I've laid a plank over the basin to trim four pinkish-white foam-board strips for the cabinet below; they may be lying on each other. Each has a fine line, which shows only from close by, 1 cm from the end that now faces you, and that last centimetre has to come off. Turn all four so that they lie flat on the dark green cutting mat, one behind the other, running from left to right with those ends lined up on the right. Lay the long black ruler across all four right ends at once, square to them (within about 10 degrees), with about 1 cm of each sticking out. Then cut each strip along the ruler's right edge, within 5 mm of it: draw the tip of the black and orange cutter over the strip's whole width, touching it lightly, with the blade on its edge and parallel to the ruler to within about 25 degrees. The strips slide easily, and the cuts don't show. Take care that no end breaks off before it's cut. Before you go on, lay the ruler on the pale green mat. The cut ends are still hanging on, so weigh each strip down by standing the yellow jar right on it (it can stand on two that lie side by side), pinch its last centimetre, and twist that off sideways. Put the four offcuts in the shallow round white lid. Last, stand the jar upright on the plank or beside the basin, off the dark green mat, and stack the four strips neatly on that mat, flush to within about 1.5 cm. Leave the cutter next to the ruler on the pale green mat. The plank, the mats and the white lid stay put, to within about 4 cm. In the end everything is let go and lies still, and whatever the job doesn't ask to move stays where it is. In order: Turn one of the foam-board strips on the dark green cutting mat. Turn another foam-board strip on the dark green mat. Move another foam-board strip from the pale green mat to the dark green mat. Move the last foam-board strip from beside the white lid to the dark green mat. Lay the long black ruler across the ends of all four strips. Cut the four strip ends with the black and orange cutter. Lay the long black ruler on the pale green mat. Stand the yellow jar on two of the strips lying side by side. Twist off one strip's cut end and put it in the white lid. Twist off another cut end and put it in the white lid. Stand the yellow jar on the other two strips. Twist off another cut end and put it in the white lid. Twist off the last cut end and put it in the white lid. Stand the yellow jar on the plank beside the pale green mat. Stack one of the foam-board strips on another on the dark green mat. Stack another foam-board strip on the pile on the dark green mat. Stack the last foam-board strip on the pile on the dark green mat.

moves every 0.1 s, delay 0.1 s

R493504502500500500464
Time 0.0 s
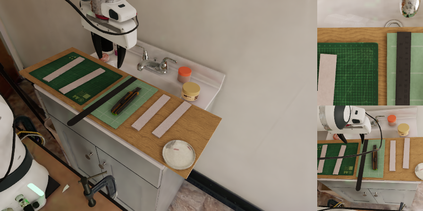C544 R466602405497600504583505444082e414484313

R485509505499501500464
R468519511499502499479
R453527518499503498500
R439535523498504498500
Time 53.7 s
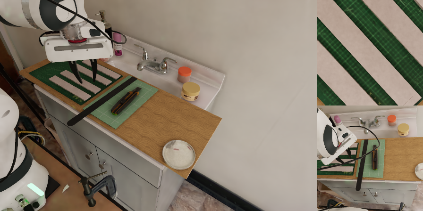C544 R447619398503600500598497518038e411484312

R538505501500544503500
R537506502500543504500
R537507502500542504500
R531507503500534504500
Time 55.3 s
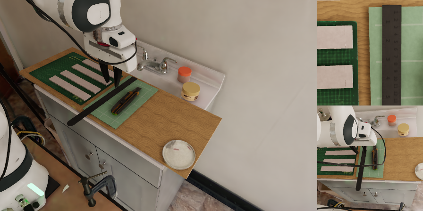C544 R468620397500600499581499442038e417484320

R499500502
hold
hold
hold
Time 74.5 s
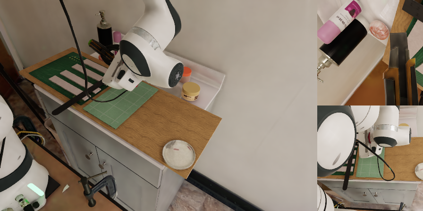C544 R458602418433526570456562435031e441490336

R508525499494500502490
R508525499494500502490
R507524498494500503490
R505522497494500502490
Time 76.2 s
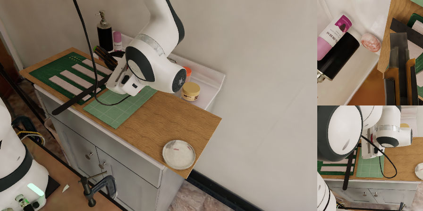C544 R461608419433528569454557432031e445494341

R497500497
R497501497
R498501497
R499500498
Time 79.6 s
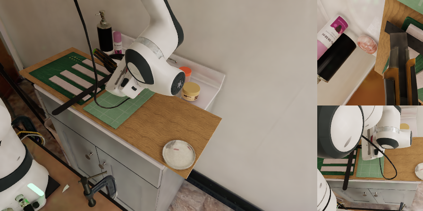C544 R460611418433528569454557432031e446494343

hold
R499501500
R499502500
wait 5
R498500497
R497499495
R496499494
R494499492
R492499489
R492499489
R492499490
R492499490
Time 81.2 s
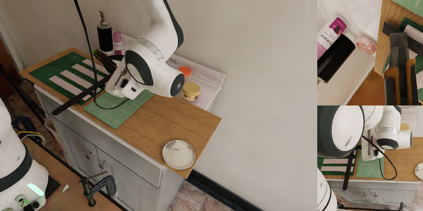C544 R460611418433527569454557432031e446495343

R492499491
R493499491
R493499491
R493499492
R494499493
R497499495
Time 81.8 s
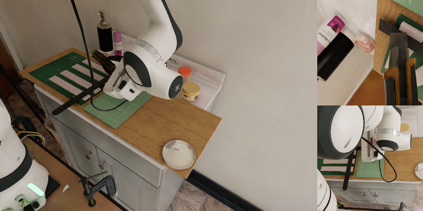C544 R458611416433527569453557433031e446494342

R499499497
hold
R502499500
R502499500
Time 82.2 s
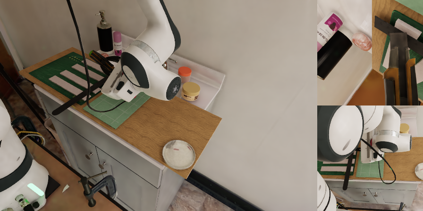C544 R457611415433527569453557433031e445494341

R502499500
R502499501
R502499501
R502499502
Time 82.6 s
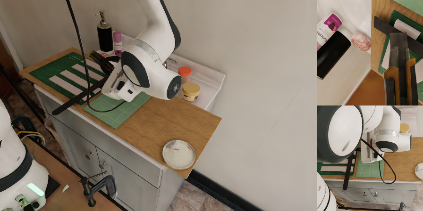C544 R457611415433528569454557432031e445493341

R501499502
R501499502
R501499502
R500499502
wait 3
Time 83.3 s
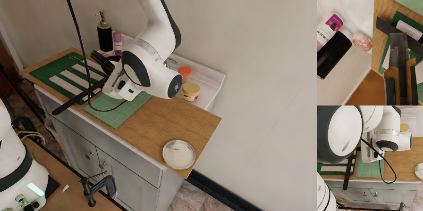C544 R458611415433528569455558432031e445493341

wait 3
R498500498
R496500496
R494500493
R492500491
R490500489
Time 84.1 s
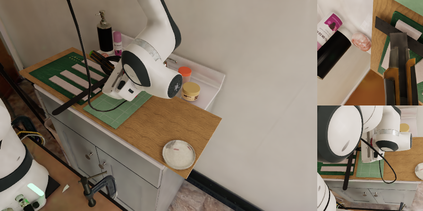C544 R458611415433528568455557432031e445493341

R489499488
R489499488
R489498487
R489498487
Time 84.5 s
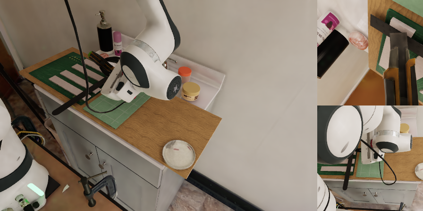C544 R457611413432528568454557431031e444493340

R490497487
R491496488
R492496490
R494496493
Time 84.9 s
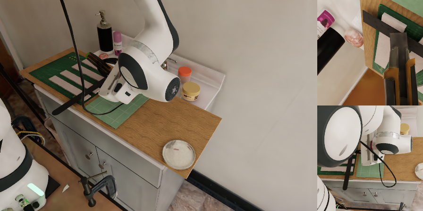C544 R455611411432528568454556431031e444492339

R495496494
R495497495
R495497495
R496497495
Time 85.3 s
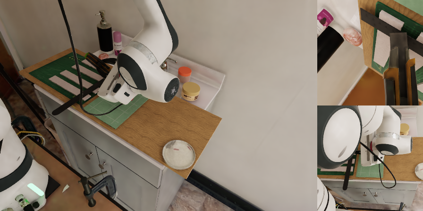C544 R454611411432528568454556431031e443492338

R498498496
R500499498
R502500499
R502501500
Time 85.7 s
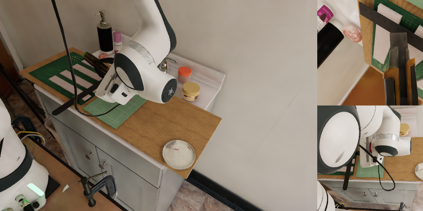C544 R453610410433527569454557432031e443491337

R502502500
R501502501
R500502501
R500502501
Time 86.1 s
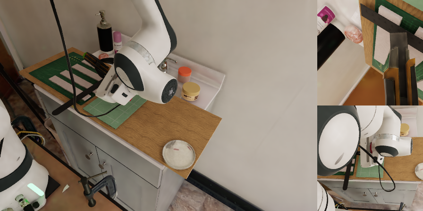C544 R454610409433528569454557432031e442491336

R500502501
R500502501
R500502501
R500496500
R501490498
R499491495
R497491492
R496494493
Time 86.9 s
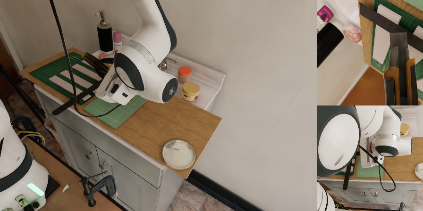C544 R454609408432528568455558432031e442491336

R495498495
R495499497
R496500498
R498500499
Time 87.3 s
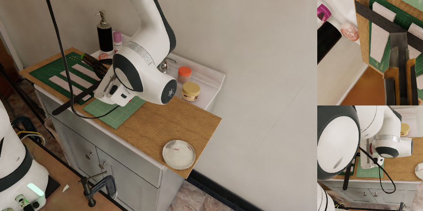C544 R453610407432528568455557432031e442491335

R499499500
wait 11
R500500501
R500502501
R500504502
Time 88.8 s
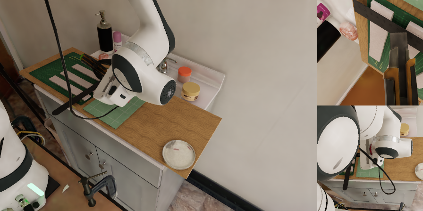C544 R452610407432528568455557432031e442490335

R501505502
R501505503
R501504503
R501504503
R501504503
R501504503
R501504503
R501504503
R501504502
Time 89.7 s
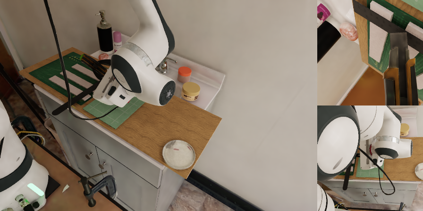C544 R452610407433528569454558432031e442490335

R500505502
R500504501
R500503501
R500502502
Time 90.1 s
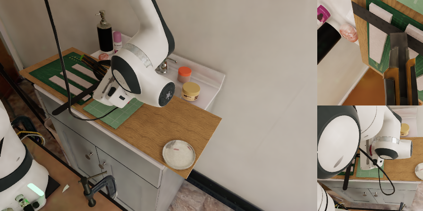C544 R452611407433528569454557432031e442491336

R501500502
R501500502
R501500502
hold
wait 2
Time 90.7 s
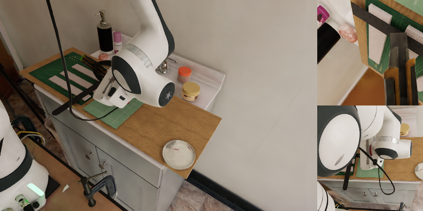C544 R452611407433528569454557432031e443491336

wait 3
R498499497
R495498494
R493498491
R490498488
R488498485
R486498482
R484498479
R483498477
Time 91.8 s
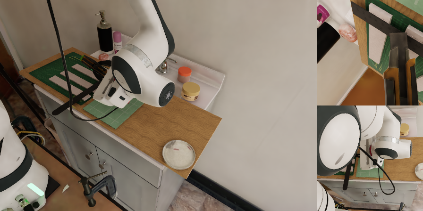C544 R452611407433527569454558432031e443491336

R483498477
R483498476
R483497475
R484497476
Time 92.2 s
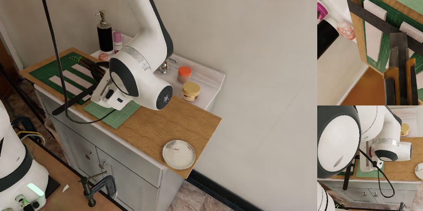C544 R450611405433526569453558433031e442491335

R485496476
R486495477
R487495479
R488495480498499498490
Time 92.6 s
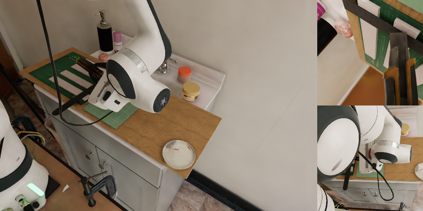C544 R449611404433526570452558433031e442490334

R490496481498498498490
R490496482498498498490
R491496482498498498490
R491496482498498498490
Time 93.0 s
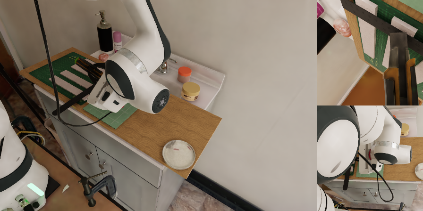C544 R448611403433526569453557433031e441490333

R492496485
R496496490
R500493497
R503491502
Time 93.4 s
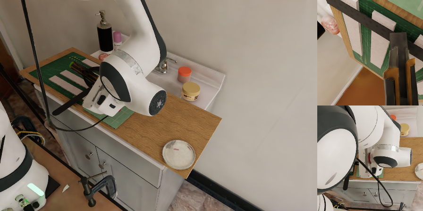C544 R446612398432529568455557431031e440489331

R504493504
R503496504
R502498503
R502500502
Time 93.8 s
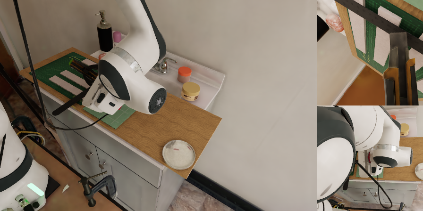C544 R446610398433529568455558432031e438488329

R502501502
R502501502
R502501502
R502501502
R501501502
hold
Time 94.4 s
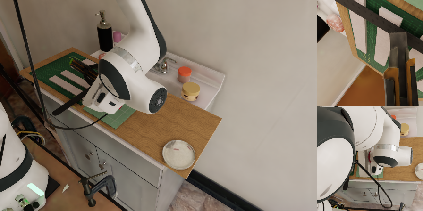C544 R447610399433529569455557432031e438488329

hold
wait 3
R499496499
R500490497
R497490492
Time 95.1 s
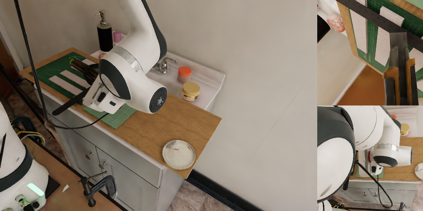C544 R447609399433528568454557432031e438488329

R493491487
R492493486
R491494487
R491496489
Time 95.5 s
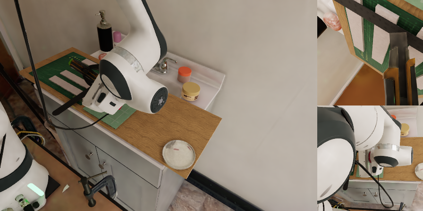C544 R446610397432529567455556430031e438488329

R492497491
R493497492
R495498493502502498490
R495497494502502498490
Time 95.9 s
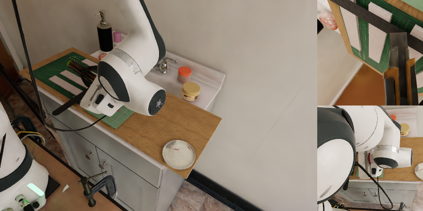C544 R445610396431528567454555430031e438488329

R496497494502502498490
R497497494502502498490
R497497494502502498490
R497497495502502497490
R497496495502501497490
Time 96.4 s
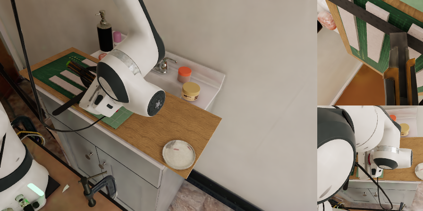C544 R444610396432528567454555430031e438488328

R498496497502501497490
R499496498
R500498499
hold
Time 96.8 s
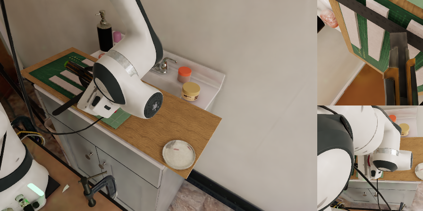C544 R444609395433528569454557432031e437487326

hold
R501502500
R501502500
R500502500
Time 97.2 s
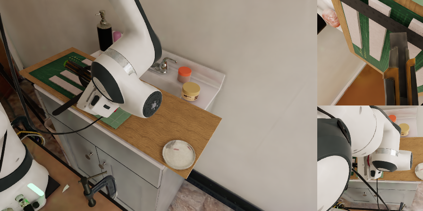C544 R444609395433528569454558432031e436487325

R500502500
R500502500
R500502500
R500502500
R500504500
R500505501
R500506501
R500507501
R500508501
R500509501
R500509502
R501508502
R501507502
R501506503
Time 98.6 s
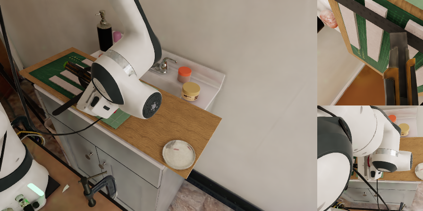C544 R443610394433529569454557432031e436487326

R502505503
R502505503
R502505503
R502504504
R502502504
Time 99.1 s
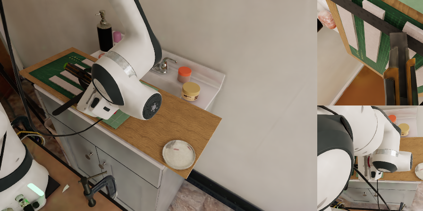C544 R443611394433529568455557432031e437487327

R501500504
R501500504
R500500503
R500500503
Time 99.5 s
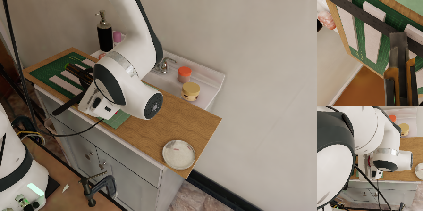C544 R444611395433529568455557431031e438488327

R500500502
hold
hold
hold
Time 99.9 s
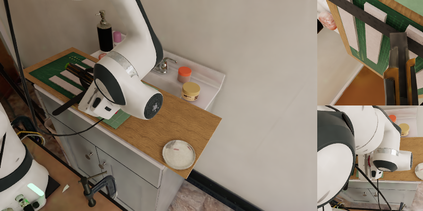C544 R444611395433529568455557432031e438488328

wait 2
R497500498
R494499495
R492499491
R490499488
R488499485
R486499482
R484499479
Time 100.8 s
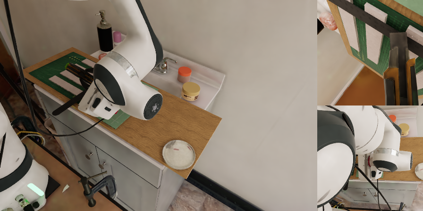C544 R444611395433528569455558432031e438488328

R482499477
R482498477
R482498476
R481498475
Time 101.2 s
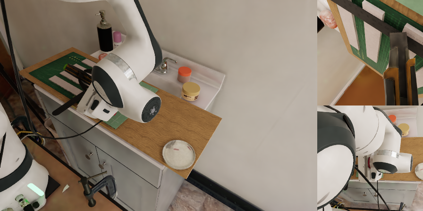C544 R443611394434527570454559433031e438488327

R482498475
R483497476
R483496476
R485496477498498500490
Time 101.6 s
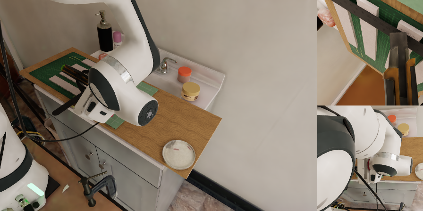C544 R441611392434526570453558434031e438487326

R486496478498498500490
R487496480498498499490
R488496480498498499490
R488496481498498499490
R488496481498498499490
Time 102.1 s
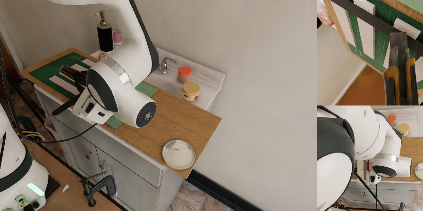C544 R440611391434526570453558434031e437487325

R490496483498498499490
R493496488
R499495496
R504492503
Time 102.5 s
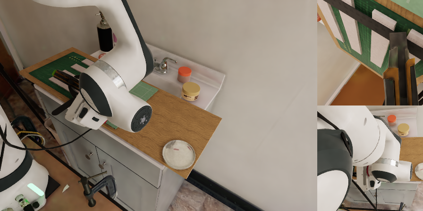C544 R437612385433528568454557432031e435486322

R505493505
R505495505
R504497504
R503499503
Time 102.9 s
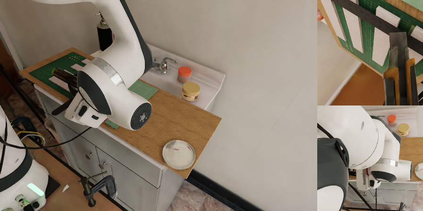C544 R437610386433528569455557432031e433486320

R503500502
R503500502
R502500502
R501500502
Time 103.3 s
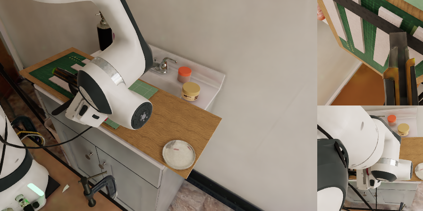C544 R438610386433529569455558432031e433486320

hold
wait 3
R497495503
R494490506
R487491511
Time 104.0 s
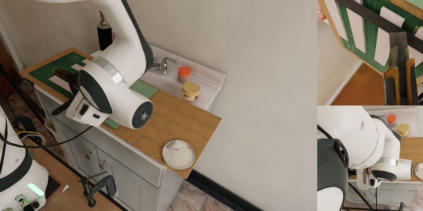C544 R438610387433528569454557432031e433485320

R480491516
R477494518
R477498518
R483504512500503498490
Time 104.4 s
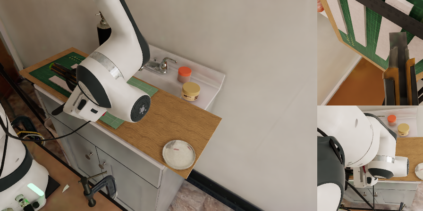C544 R433608390430527567456557431031e432485320

R489509507500504498490
R494509504500504498490
R497510503500504498490
R498511503500503497490
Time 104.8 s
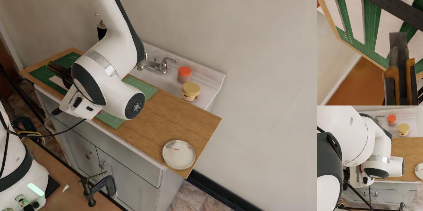C544 R431609392431527567455556430031e431485321

R498512503501503497490
R497512502501503498490
R497511502501503498490
R497511502501502498490
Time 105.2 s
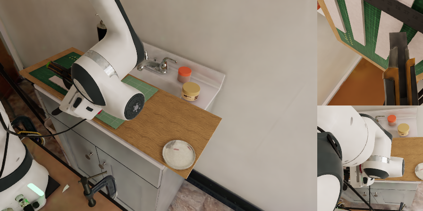C544 R431609392431527567454556431031e431485321

R497511502501502497490
R497510502501502497490
R497509501
R497506501
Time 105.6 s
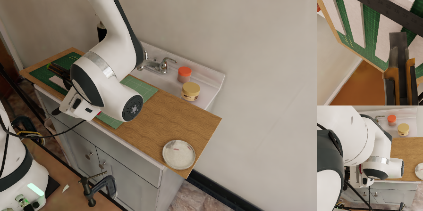C544 R431611392432528568454557431031e432485322

R499503501
hold
hold
hold
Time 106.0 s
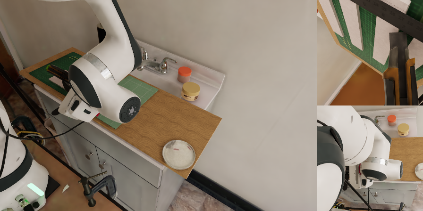C544 R430612392433528569454557432031e432486323

hold
R502499500
R502499499
R503499498
R504499498
R505499497
R506499497
R507498496
R508498495
R508498495
R508498495
R507499495
R507499495
R506499495
R503499495
R501499496
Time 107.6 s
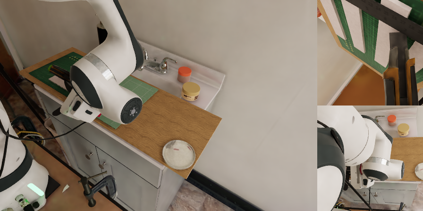C544 R432612391434529569454557432031e433486322

R499499498
R498498499
R498498500
hold
